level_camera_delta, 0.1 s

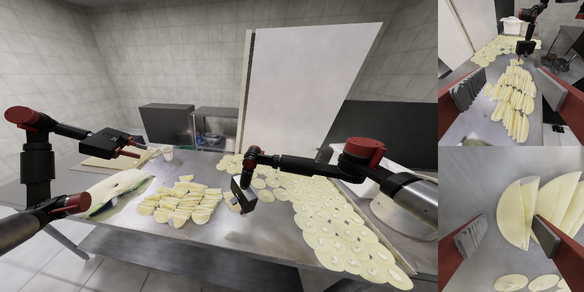R 101 569 380, -4 100 9, -39 -9 91, 56. L -328 276 432, 89 43 11, 12 -1 -99, 60. Base. Camera 583, 0 50 87, 100 0 0

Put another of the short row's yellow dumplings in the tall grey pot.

R502503494497500498501 L500500500500500500499 B500500500
